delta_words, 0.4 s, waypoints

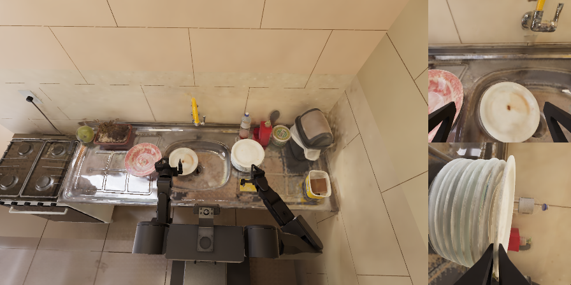R 217 1187 524, -22 24 94, -6 -97 24, 6. L -252 1132 538, 3 37 93, 100 1 -4, 99. Camera 1305, -1 87 50, 100 1 0

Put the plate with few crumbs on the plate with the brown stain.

R left 27 up 43 near 1 tipaway 4 ccw 3 tipleft 1 close 6
